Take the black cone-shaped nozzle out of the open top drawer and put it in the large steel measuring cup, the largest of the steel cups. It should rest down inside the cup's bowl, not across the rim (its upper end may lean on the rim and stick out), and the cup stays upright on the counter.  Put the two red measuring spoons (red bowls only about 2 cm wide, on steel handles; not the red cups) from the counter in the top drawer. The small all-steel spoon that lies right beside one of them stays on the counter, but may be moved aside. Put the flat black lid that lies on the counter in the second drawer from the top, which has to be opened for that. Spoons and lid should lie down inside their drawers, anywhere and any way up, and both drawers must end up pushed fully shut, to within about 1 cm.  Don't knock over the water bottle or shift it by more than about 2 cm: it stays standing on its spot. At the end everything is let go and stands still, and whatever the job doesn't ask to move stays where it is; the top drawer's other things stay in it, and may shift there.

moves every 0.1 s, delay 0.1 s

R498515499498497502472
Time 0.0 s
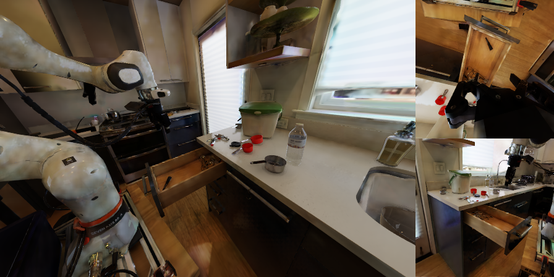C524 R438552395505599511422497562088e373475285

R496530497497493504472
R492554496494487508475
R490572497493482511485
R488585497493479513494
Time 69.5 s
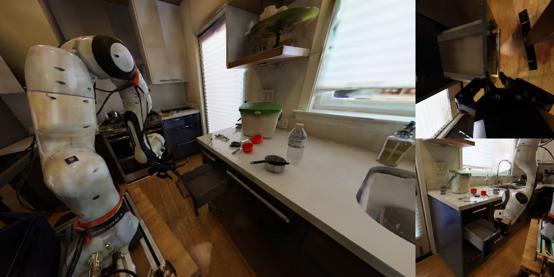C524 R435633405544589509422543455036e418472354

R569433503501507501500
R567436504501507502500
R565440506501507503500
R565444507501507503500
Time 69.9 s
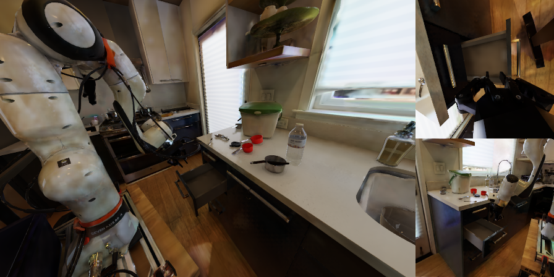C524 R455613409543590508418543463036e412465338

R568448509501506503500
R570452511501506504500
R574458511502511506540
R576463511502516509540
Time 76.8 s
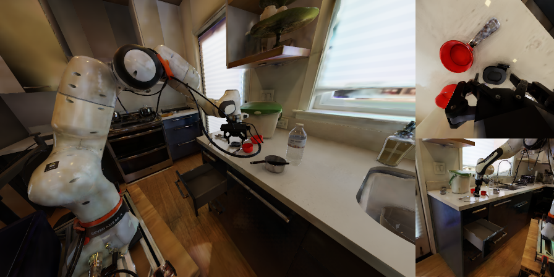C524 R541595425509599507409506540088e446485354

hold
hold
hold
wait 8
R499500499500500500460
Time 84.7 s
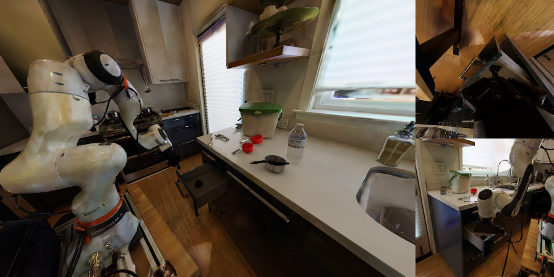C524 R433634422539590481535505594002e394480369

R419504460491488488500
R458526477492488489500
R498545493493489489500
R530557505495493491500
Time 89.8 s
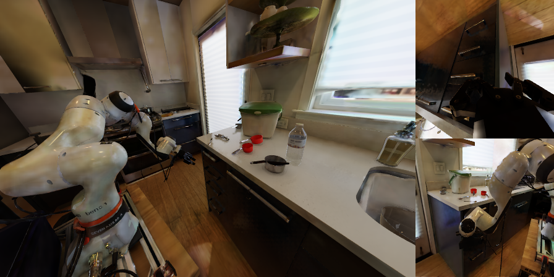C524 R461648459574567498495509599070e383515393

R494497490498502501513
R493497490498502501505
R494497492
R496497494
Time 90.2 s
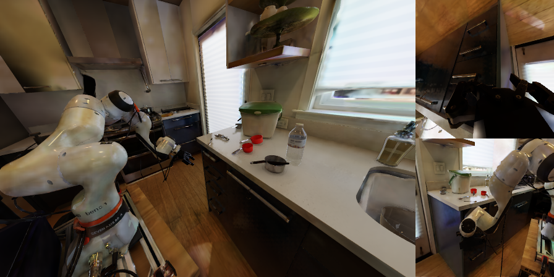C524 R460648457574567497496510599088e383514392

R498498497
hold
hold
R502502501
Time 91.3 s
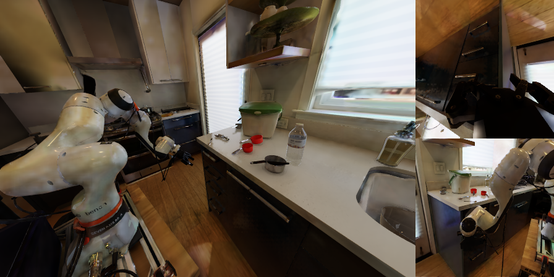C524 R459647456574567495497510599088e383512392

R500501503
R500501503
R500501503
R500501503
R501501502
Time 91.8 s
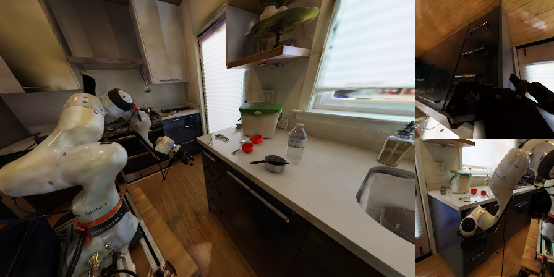C524 R459647456574567495497511599088e383513392

R501501501
hold
hold
hold
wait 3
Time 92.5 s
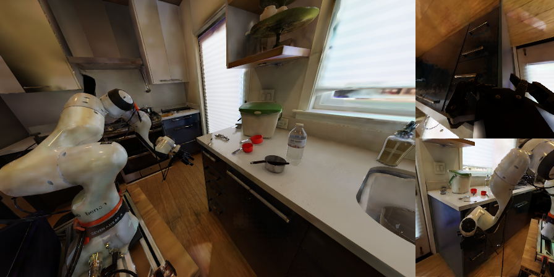C524 R460648456574567495497511599088e383513392

hold
hold
hold
hold
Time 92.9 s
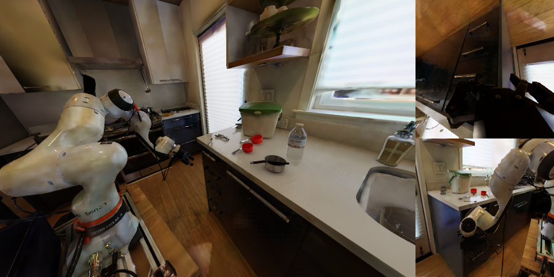C524 R460648456574567495497511599088e383513392

hold
hold
hold
hold
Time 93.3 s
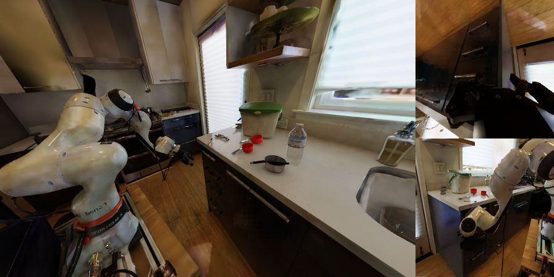C524 R460648456574567495497511599088e383513392

done
